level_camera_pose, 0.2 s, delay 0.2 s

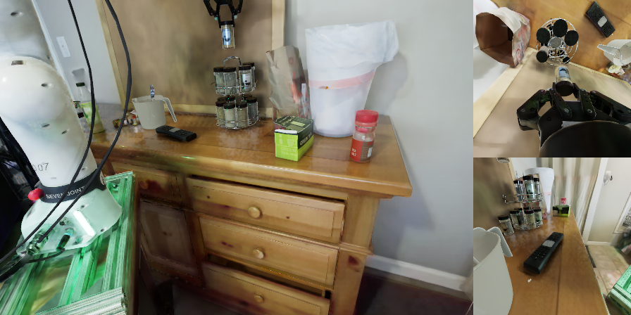R -33 -22 998, 2 94 35, -100 -1 8, 44. Camera 348, -4 46 88, 100 8 0
R492494499502594535400499508044

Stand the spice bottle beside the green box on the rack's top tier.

R496516503500593537400500501004
